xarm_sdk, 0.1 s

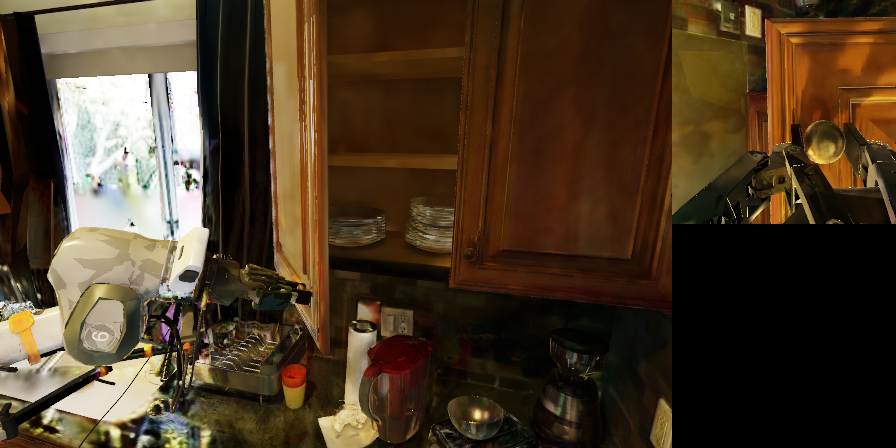R 424 161 599, 95 -5 -31, 6 100 0, 31. Camera 237 -407 856, 39 89 -23, 91 -41 0
arm.set_servo_cartesian([424.4, 160.9, 599.1, 179.9, 71.9, 176.7])
arm.set_gripper_position(309)

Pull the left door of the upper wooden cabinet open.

arm.set_servo_cartesian([415.6, 158.0, 603.3, 180.1, 71.9, 176.3])
arm.set_gripper_position(720)
